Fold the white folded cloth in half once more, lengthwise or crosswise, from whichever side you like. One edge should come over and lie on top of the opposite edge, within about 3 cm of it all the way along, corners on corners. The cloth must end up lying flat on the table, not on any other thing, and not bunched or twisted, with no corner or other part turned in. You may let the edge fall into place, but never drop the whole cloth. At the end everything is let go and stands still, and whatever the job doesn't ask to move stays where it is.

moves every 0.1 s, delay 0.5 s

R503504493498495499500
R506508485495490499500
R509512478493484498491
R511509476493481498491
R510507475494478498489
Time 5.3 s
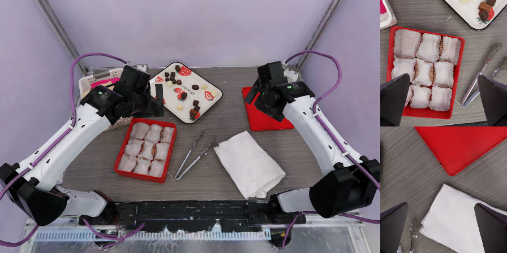C560 R565663364524579557584513447089 L463654356510576564599490498089

R508508475493475498494
R508512475492474497491
R507514476491473497494
R506515476491473497491
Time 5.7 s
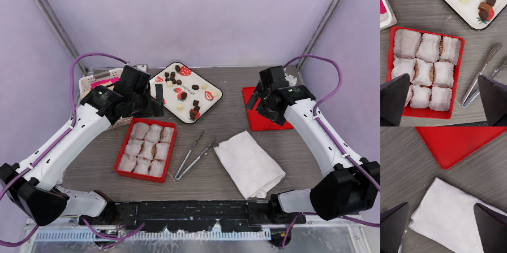C560 R567668360521583552588508452084 L463654356510576564599490498089

R506516477490473498494
R506516478491473498491
R506516479491472498494
R505517480491472498491
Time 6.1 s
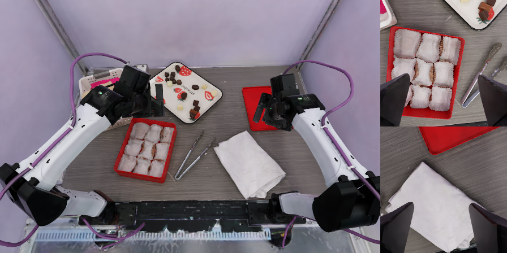C560 R571672352512587548595504470073 L463654356510576564599490498089

R504517481491472498494
R504518483491473498491
R504519484491473498494
R502515488493480499500
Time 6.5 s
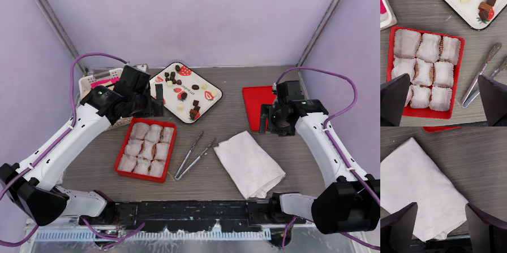C560 R573677346504591541599500489064 L463654356510576564599490498089

R502514490493482499494
R501513492493483500494
R502513492493484500500
R501512492494488500500
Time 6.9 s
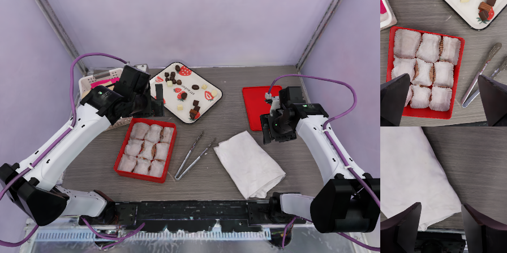C560 R575684340497595531599498516053 L463654356510576564599490498089

R501510492495489500495
R500508493496490500495
R500509494495490501500
R500511494494490501500
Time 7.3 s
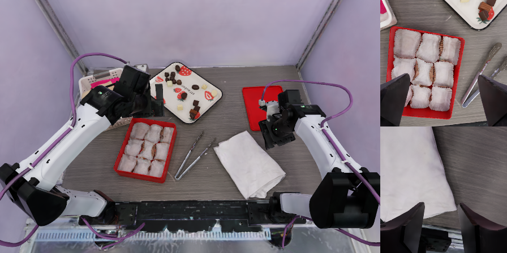C560 R576688337495597523594497533046 L463654356510576564599490498089

R499511494494490501500
R499508494496492501500
R499504495498495501500
R498501497499497502500
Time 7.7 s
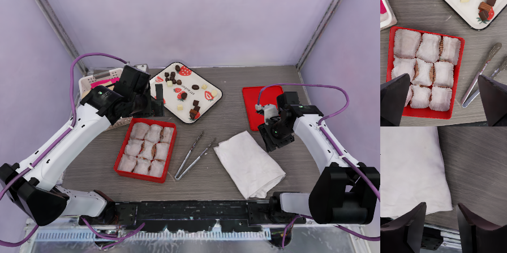C560 R577690336494598519591498542042 L463654356510576564599490498089

R498500498
R498500498
R498500498
R498500498
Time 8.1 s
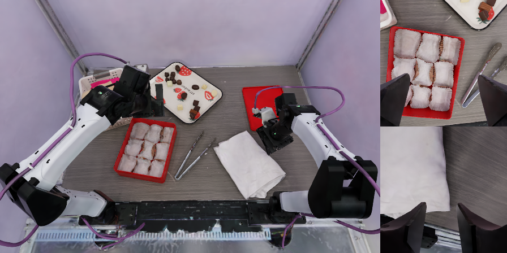C560 R577693335493599514587499549041 L463654356510576564599490498089

R499500498
R499500498
hold
hold
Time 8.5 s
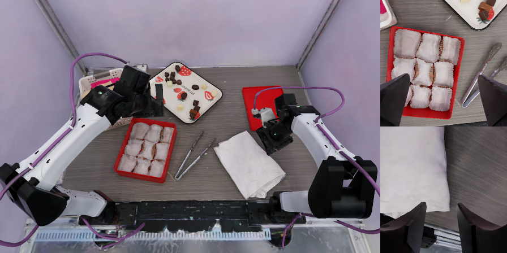C560 R577693335493599514587499550041 L463654356510576564599490498089

hold
hold
hold
hold
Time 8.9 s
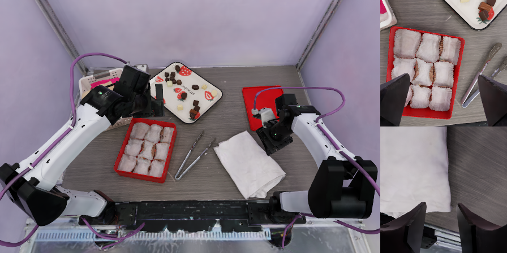C560 R577693335491599513586501550041 L463654356510576564599490498089

R502514502500498499500
R504526504
R504529506500497499500
R504528510502497500500
R503523514504497500500
R502521514505498500500
R501519513504498500500
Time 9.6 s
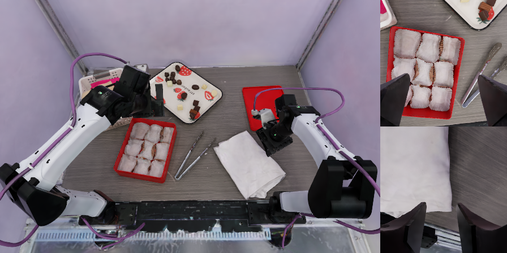C560 R577694334491599513586501551041 L463654356510576564599490498089

R500516512504499500500
R500513511504499500500
R500511510503499500500
R500511509503499500500
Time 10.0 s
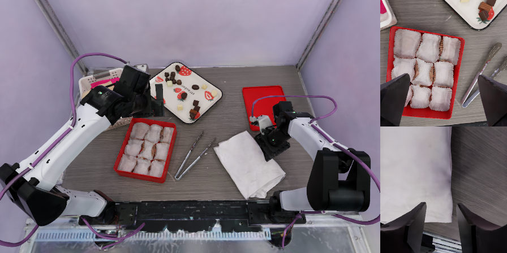C560 R578703332491599509585503553041 L463654356510576564599490498089

R501513509503499500500
R501513509503499500500
R501512509503499500460
R501511509503499500460
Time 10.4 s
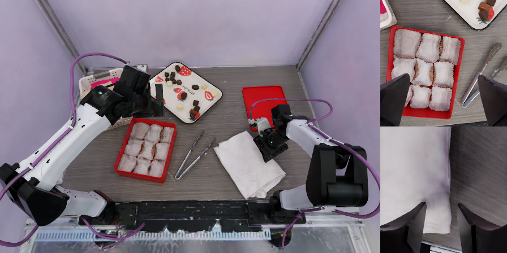C560 R578708333491599510584502554041 L463654356510576564599490498089

R501509509503500499473
R498508505501500500492
R498507504501500500492
R498507504501500500492
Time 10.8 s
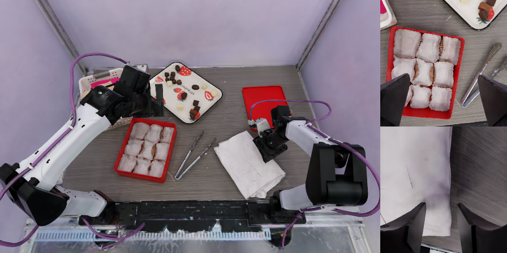C560 R578709333490599510584503554035 L463654356510576564599490498089

R499507504
R499507504
R499507504
R499507504
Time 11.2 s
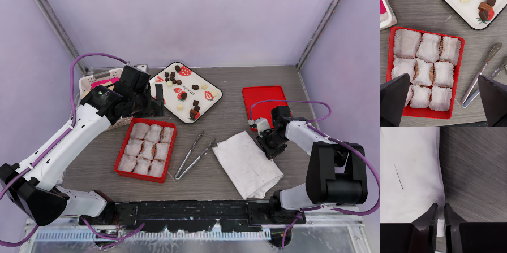C560 R578710334491599512584501554009 L463654356510576564599490498089

R499507504
R499507504
R499507504
R499507504
R499507504
R499507504
R499507504
R499507504
R499507504
R500490505501500500507
R502473506
R500454505
R498438505
R490430499
R482430491
R472446479501500498500
R467461472500501496500
R470473472501503494500
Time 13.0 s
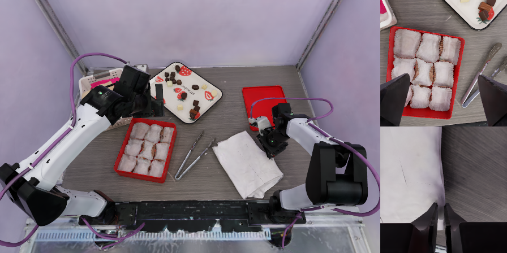C560 R578705335491599510584502554009 L463654356510576564599490498089

R472487474504506490500
R474498476506507487500
R477506479508508486500
R479513482511509484500
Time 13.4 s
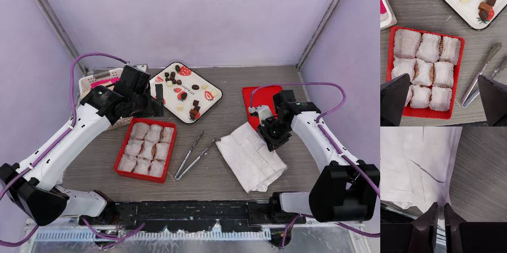C560 R574689335490598514583500557009 L463654356510576564599490498089

R481517486515510481500
R487513493515510484500
R486513495517510483500
R484514497520511481500
